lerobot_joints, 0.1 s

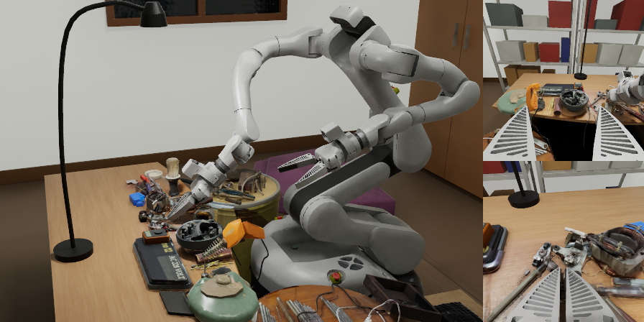R joints 37 1 -144 -82 155 35 -46, 654 -29 21, 70 -11 -70, -15 -99 0, 7. L joints 128 -3 -8 -164 -6 18 -6, 337 250 232, 93 -2 -37, -1 -100 2, 119. Camera 1014 1693 864, -32 -88 -34, -94 34 0
{"right_j1.pos": 37.0, "right_j2.pos": 0.6, "right_j3.pos": -144.2, "right_j4.pos": -82.1, "right_j5.pos": 155.2, "right_j6.pos": 35.5, "right_j7.pos": -46.1, "right_grip.pos": 6, "left_j1.pos": 127.8, "left_j2.pos": -2.5, "left_j3.pos": -7.6, "left_j4.pos": -163.5, "left_j5.pos": -6.1, "left_j6.pos": 17.6, "left_j7.pos": -5.9, "left_grip.pos": 99}

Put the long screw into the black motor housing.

{"right_j1.pos": 36.4, "right_j2.pos": 0.7, "right_j3.pos": -144.3, "right_j4.pos": -81.3, "right_j5.pos": 155.4, "right_j6.pos": 35.1, "right_j7.pos": -45.9, "right_grip.pos": 7, "left_j1.pos": 127.8, "left_j2.pos": -2.5, "left_j3.pos": -7.6, "left_j4.pos": -163.5, "left_j5.pos": -6.1, "left_j6.pos": 17.6, "left_j7.pos": -5.9, "left_grip.pos": 99}
